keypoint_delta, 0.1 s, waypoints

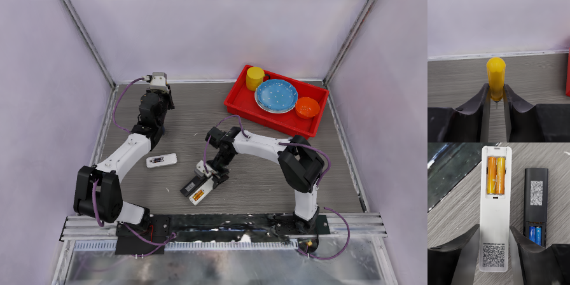R -28 881 315, -52 65 -56, -72 2 69, 35. L -195 688 623, 6 8 100, 100 1 -6, 15. Camera 953, -2 87 49, 100 2 0

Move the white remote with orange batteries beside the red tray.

R522477519453500538489499531 L500498501485503500514503498
